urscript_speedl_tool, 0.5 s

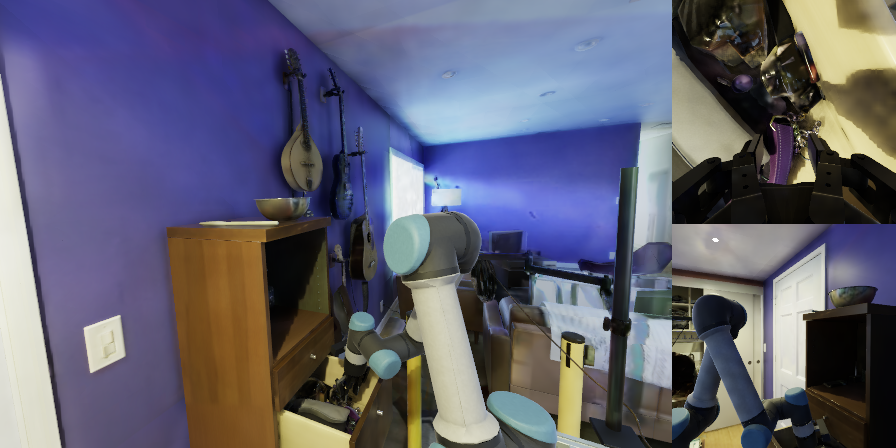R 17 669 855, -16 97 19, 80 2 60, 41. Camera 677, 0 10 99, 100 5 0

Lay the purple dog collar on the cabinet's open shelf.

speedl(in_tool([0.000, 0.000, 0.009, 0.01, -0.02, 0.00]), a=5)
rq_move(133)
